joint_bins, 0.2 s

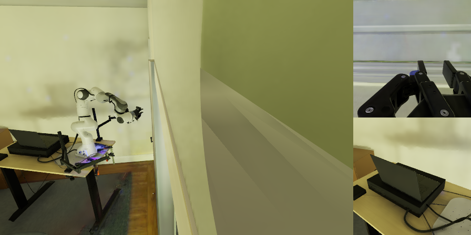R joints -71 -19 62 -130 104 90 -28, -554 -215 386, -29 -95 -10, -6 -8 99, 28. Camera -1207 1595 1154, 14 -90 -41, -99 -15 0

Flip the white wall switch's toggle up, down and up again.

125 133 130 119 160 158 109 86
